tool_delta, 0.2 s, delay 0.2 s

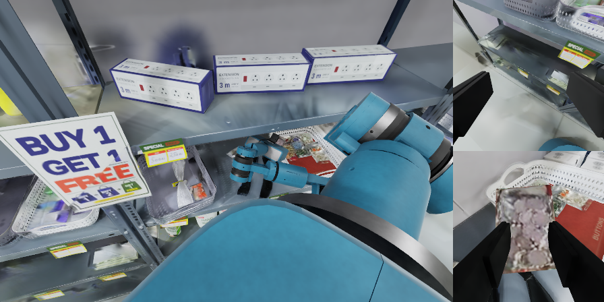R 207 640 645, 50 57 65, 79 1 -62, 35. L -563 655 37, -59 62 52, 66 0 75, 72. Base. Head -49 46. Camera 772, 0 72 69, 100 0 0

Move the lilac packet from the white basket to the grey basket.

R489483488506500495479 L500500500500500500500 B500500500 E501500
